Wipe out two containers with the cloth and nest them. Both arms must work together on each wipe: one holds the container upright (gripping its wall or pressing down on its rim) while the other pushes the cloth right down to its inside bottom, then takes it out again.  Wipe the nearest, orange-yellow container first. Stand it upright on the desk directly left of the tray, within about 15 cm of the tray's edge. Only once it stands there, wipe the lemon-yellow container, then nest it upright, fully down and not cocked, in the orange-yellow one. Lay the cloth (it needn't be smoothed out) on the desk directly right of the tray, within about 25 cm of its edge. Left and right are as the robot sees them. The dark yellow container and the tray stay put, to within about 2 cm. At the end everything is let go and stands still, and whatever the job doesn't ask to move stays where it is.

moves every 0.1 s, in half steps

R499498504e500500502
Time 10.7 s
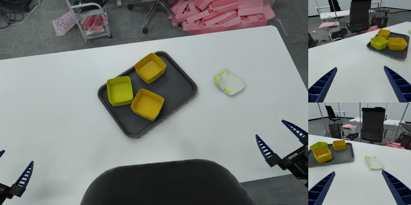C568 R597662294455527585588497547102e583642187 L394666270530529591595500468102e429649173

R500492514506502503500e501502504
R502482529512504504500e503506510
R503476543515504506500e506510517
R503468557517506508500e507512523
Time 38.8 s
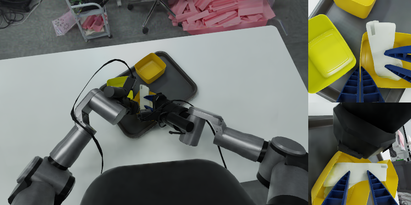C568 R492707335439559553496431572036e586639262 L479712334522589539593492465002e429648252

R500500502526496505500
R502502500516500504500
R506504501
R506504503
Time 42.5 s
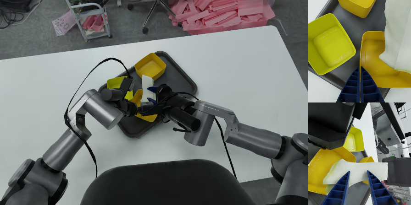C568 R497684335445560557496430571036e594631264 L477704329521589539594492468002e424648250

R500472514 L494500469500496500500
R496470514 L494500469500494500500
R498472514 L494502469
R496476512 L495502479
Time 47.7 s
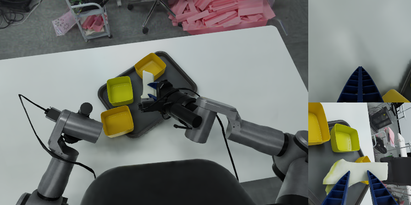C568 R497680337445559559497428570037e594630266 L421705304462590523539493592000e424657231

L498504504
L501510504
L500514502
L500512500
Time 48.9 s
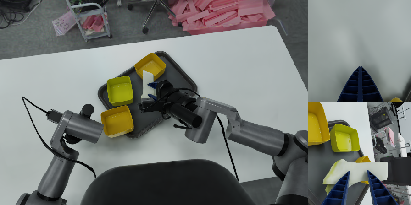C568 R497680337445559559497428570037e594630266 L420711305462590522536492593000e424657230

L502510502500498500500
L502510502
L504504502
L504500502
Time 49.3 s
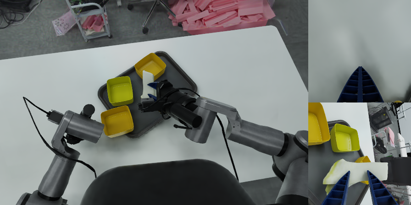C568 R497680337445559559497428570037e594630266 L420713305461590522535493593000e424657230

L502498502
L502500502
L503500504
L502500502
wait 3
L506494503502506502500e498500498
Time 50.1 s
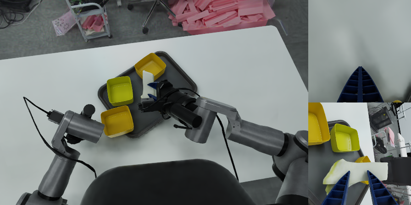C568 R497680337445559559497428570037e594630266 L420712305461589522536492593000e424657230

L523478509505524505500e491500489
L549460512511546509500e485500476
L574450506513560512500e480500467
L596444490512570514500e479500463
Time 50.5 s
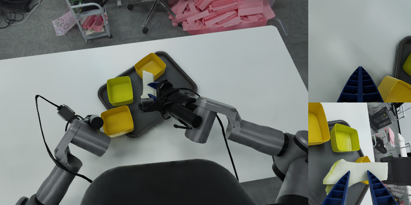C568 R497680337445559559497428570037e594630266 L432703307467584542567490574000e421657226

L606442477513572512500e477498461
L603448465511564507500e477496461
L586456463509550505500e482496467
L554472471506532503500e489498478
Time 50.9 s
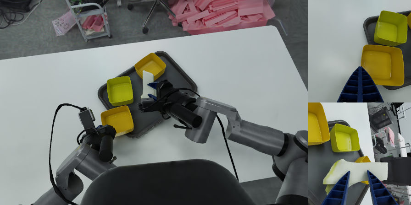C568 R497680337445559559497428570037e594630266 L451693302483579559591490540000e417657220

L522490485502514500500e493498489
L502500496
L498500500
hold
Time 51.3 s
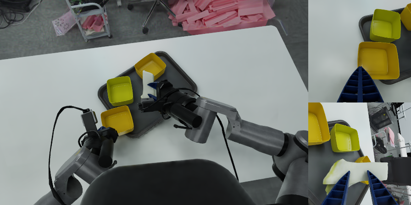C568 R497680337445559559497428570037e594630266 L452693301485579560593489536000e416656219

hold
L496510503502498502526
L495522509501498504526
L495528509501500504517
L495524509503500504500
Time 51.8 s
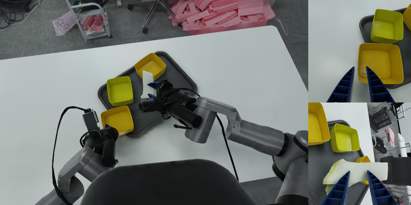C568 R497680337445559559497428570037e594630266 L451696303484577561593491537025e417657218

L493522507
L498516504
L498514502e509506491
L498516502e511506489
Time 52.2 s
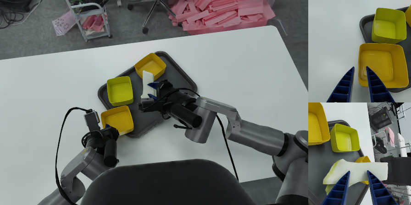C568 R497680337445559559497428570037e594630266 L451699304483576562593492536025e417657217

L496518501
L496514503
L498512504
L498512502
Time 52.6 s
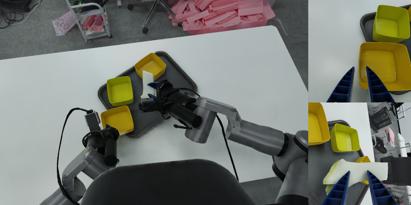C568 R497680337445559559497428570037e594630266 L451702304483577562593492536025e418657216

L498512502
L498512502
L498512502
L498512500
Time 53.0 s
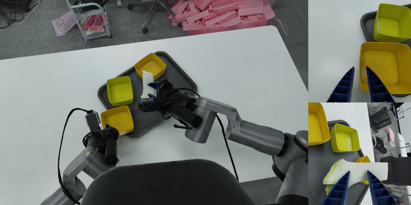C568 R497680337445559559497428570037e594630266 L450704305482576562593492536025e418657216

L500512500
L500512500
L500510502
L500510502
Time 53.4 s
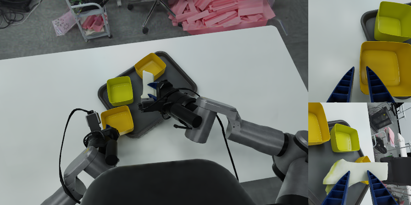C568 R497680337445559559497428570037e594630266 L450706305482577562593492537025e418657216

L500512500
L500512500
L500508500
L500504500
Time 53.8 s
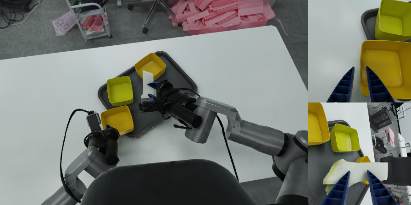C568 R497680337445559559497428570037e594630266 L450708305482577562593492537025e418657216

hold
hold
hold
L500502500500498500474
L500500500500500500474
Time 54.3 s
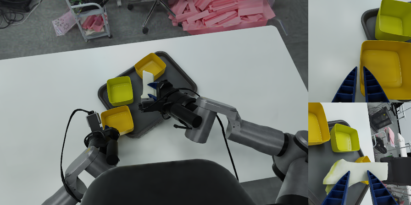C568 R497680337445559559497428570037e594630266 L450708306482576562592492537008e418657216

L500500500500500502487
hold
hold
hold
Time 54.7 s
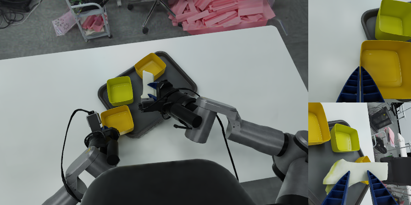C568 R497680337445559559497428570037e594630266 L450708305482576562593492537002e418658216

L490492497500494500499
L483484494500490500499
L479478493502486500499
L482480496502488498499
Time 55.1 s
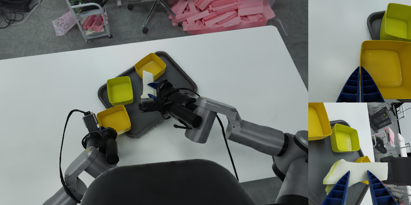C568 R497680337445559559497428570037e594630266 L447705304477576560590493543002e419658215

L480488495500486498499
L472494496500482500499
L470496496502480500499
L471498494502480500499
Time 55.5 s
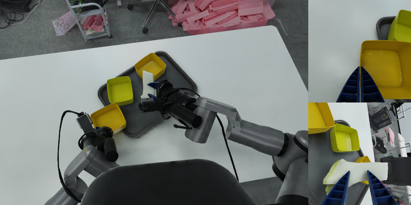C568 R497680337445559559497428570037e594630266 L442704303470576557584492553002e421658215

L470500496500480500499
L470500500500480500499
L467498504500480500499
L471496506502482500499e522508499
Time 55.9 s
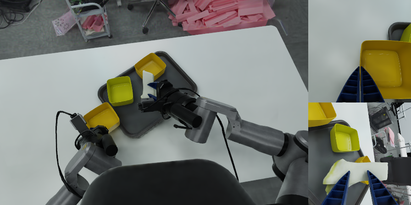C568 R497680337445559559497428570037e594630266 L436704303463577553576493564002e423659216

L471498508502482500499e526508501
L471502506500480498499
L467500506500478500499
L470498510502480500499
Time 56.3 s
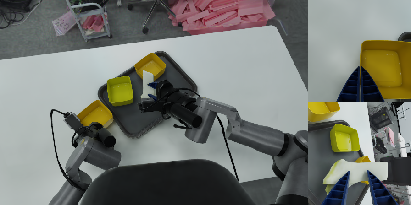C568 R497680337445559559497428570037e594630266 L430705303456577547567493574002e427661217

L472498511502482500499
L470498510502480500499
L470498510502480500499
L473498509500482500499
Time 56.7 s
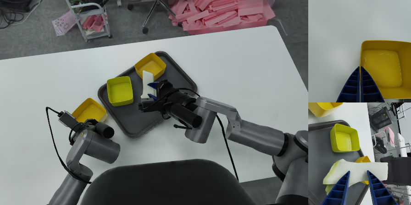C568 R497680337445559559497428570037e594630266 L425706305450577541556493582002e429661220

L473500509500482500499
L475500509502484500499
L477500507502486500499
L479500507502486500499
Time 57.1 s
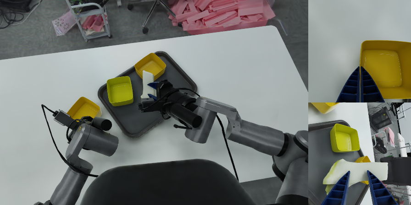C568 R497680337445559559497428570037e594630266 L420706306447577536549493587002e431661223

L481500508502486500499
L483500506500488500499
L489504505500492500499
L494508503
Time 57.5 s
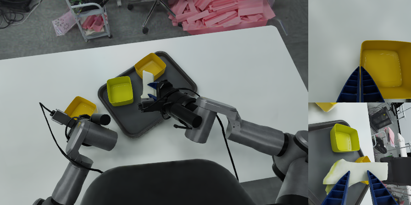C568 R497680337445559559497428570037e594630266 L417707307444577532542493591002e432660226

L496508501e489496505
L496508501e487496504
L496506503
L498506504502498500499
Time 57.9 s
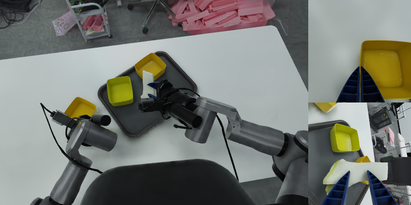C568 R497680337445559559497428570037e594630266 L417709307444577531541493591002e430660226

L498506504
L498508502
L498508502500498500499
L498508502
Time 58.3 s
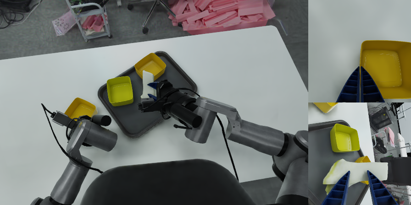C568 R497680337445559559497428570037e594630266 L416711307443577531540493591002e430660226

L498506504
L498506504502498500499
L498508504e491496509
L500504502e491496509
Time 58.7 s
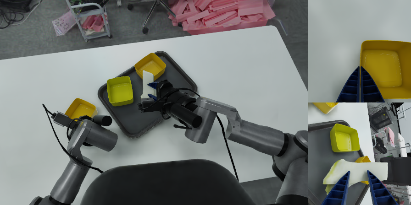C568 R497680337445559559497428570037e594630266 L416713307443576531539492592002e430660227

hold
hold
hold
L500498502500498500522
L500496502500498500522
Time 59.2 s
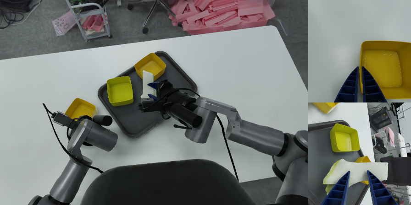C568 R497680337445559559497428570037e594630266 L416713307443576530539492592007e430660227

L500486502500500500515
L500476500
L500468502
L498468502
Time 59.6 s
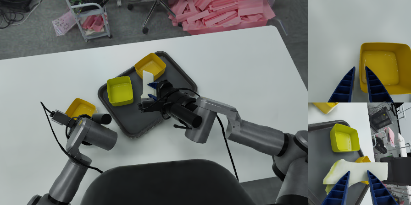C568 R497680337445559559497428570037e594630266 L416709307443576530539493592022e429659228

L498468504
L498468502
L498472504
L498486502
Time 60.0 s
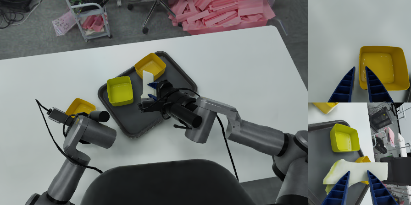C568 R497680337445559559497428570037e594630266 L416703307443576530539493592022e428659229

L498494502
hold
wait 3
L508496517502508500500e495498505
L535492557506530501500e485490520
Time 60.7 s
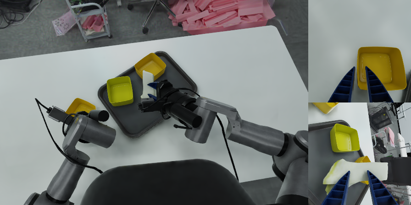C568 R497680337445559559497428570037e594630266 L418703310445576534544491590022e427658230

L571486602510556503500e471480537
L601484622511574506500e463470550
L618484616509582507500e458462557
L615492592507580511500e457456555
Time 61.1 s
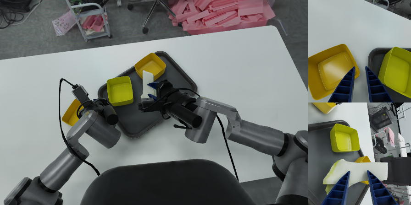C568 R497680337445559559497428570037e594630266 L439700333469571563583488554022e420652239

L598498567505568511500e461456549
L571504540501552508500e471462539
L542504522501532506500e481474524
L513504506499512504500e493490509
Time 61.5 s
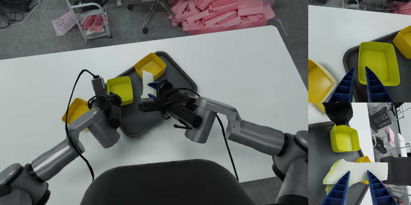C568 R497680337445559559497428570037e594630266 L452700341487569571596492525022e415646246

L502504500
hold
hold
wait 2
L500510502
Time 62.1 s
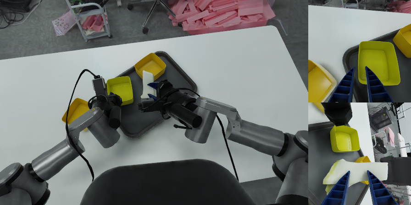C568 R497680337445559559497428570037e594630266 L452700341487569571597492525022e415646246

L497518506
L497522506
L498520504
L499518504
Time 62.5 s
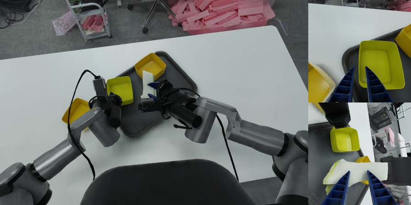C568 R497680337445559559497428570037e594630266 L451704342487569571597492525022e416646246

L499518504
L500514502
L500512502
L499512504
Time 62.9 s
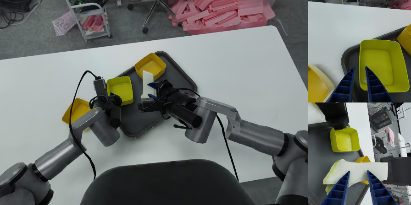C568 R497680337445559559497428570037e594630266 L451707343487569571597492525022e417647246

L500512502
L500510502
L500510502
L500510502
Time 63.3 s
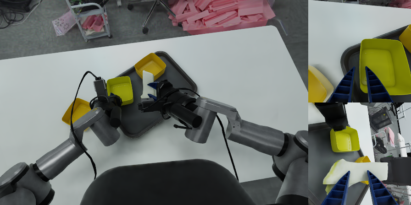C568 R497680337445559559497428570037e594630266 L451708344487570571597492525022e417647247

L502510502
L502510502
L500510502
L499510504
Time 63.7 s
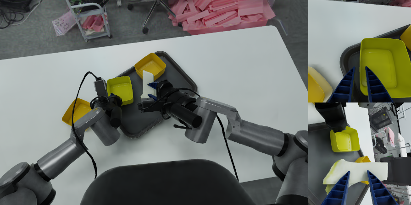C568 R497680337445559559497428570037e594630266 L450710344487570571597492525022e418647247

L499510504
L502510502
L500508500
L502504500
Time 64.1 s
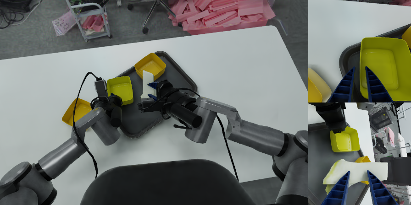C568 R497680337445559559497428570037e594630266 L450712345487569571597492525022e419648247

hold
hold
hold
L500502500500500500478
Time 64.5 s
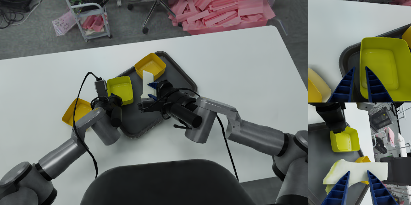C568 R497680337445559559497428570037e594630266 L450712345487570571597492525016e419648247

L500500500500500500478
L500500500500500500490
hold
hold
hold
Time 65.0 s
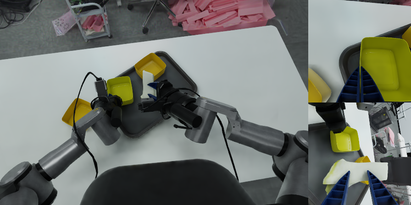C568 R497680337445559559497428570037e594630266 L450712345487570571597492525002e418647247

R490504501500502502500 L504496499500510500499
R477508503498504504500 L508494497500520500499
R473512503497506506500 L507492495502524500499
R483506504 L505496495500516500499
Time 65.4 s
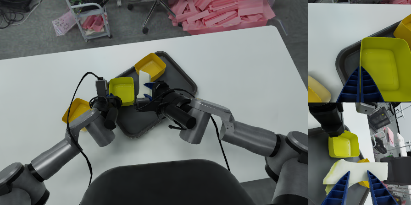C568 R492681337444558559501429570037e590633266 L452711345496569572599492513002e414645246

R484508500498504504500 L505502495498514500499
R479510503496504503500 L509500495500520500499
R473512503495504505500 L506498497502524500499
R483508504 L502500498500514500499
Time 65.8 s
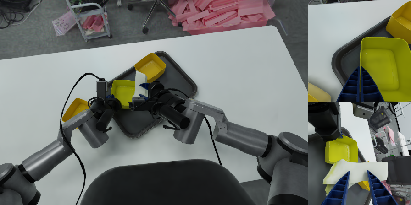C568 R488682338444558559505430572037e587636266 L454711344506569572600492499002e409643246

R484508502498504502500 L504500499500514500499
R481510504498504504500 L508498499500518500499
R475508503497504506500 L502500496500518502499
R481508504498504504500 L504498499500516502499
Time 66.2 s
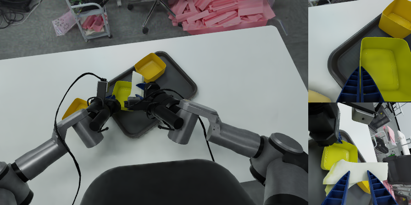C568 R484684338444557560508432573037e583638266 L456711343515569571599492487002e406640246

R484508502498504502500 L502500498500516500499
R488508502498504502500 L502500500500514500499
R486506502 L498502500500512502499
R488506502498502504500 L502498498500512500499
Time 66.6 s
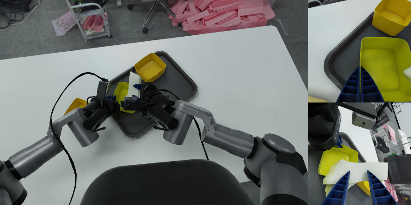C568 R481685338444557560511433574037e579640266 L457711343522569569597492477002e404637247

R488504502 L500498498500510500499
R490504503500504502500 L500500500500508502499
R492504503 L500500500500506500499
R492506501 L500500500502506500499
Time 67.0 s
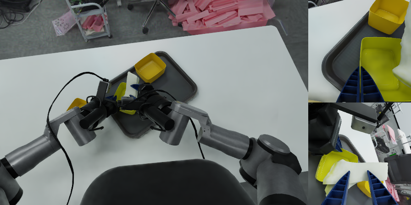C568 R479686338444556561513433573037e577642265 L458711342526569567595492471002e403635248

R496506503498502502500 L498502500502508502499
R494504503 L500504500500508500499
R492502503 L498502502500508500499
R490502503498502502500 L498502500500508502499
